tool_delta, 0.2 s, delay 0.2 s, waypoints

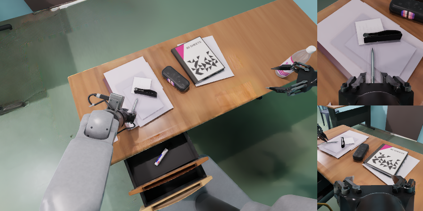R 425 564 316, -74 58 34, 42 0 91, 88. L -113 722 234, 15 88 45, 95 0 -31, 32. Camera 1024, 1 94 34, 100 -1 0

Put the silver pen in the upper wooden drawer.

L501500511501499498501
